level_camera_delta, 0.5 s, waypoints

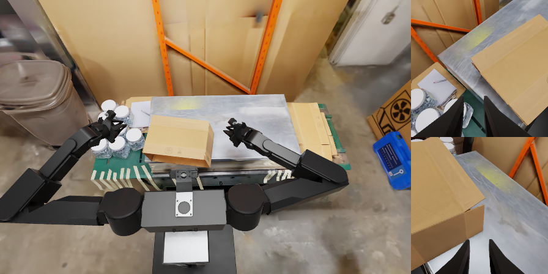R 115 895 581, -62 49 61, 61 -18 77, 20. L -354 828 562, 50 51 70, 74 17 -65, 20. Camera 1254, 1 86 52, 100 -2 0

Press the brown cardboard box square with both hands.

R500560500489475501480 L510560520492526497480
